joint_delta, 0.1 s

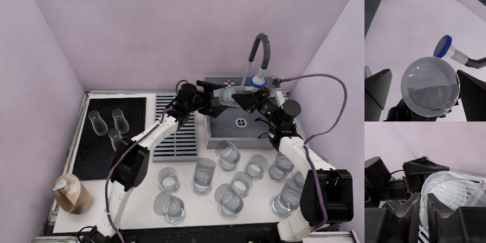R joints 0 96 63 44 -43 40, 467 -168 315, 71 69 16, 65 -55 -53, 7. L joints -33 133 114 7 23 -113, 514 -133 255, 55 -81 -20, 48 11 87, 85. Camera -85 46 934, 57 -1 -82, 0 -100 1

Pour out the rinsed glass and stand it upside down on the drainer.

R500500500500500500493 L490502523480483498500
